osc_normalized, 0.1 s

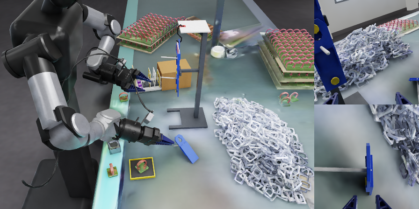R 456 -206 74, 90 11 -43, 43 -42 80, 21. L 352 13 229, 88 -47 -1, -46 -86 -23, 59. Camera 384 -1032 962, 1 78 -63, 100 -2 -1

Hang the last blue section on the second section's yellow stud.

[0.018, 0.001, -0.007, 0.000, 0.000, 0.000, 0.63, 0.000, 0.000, 0.000, 0.000, 0.000, 0.000, -0.17]
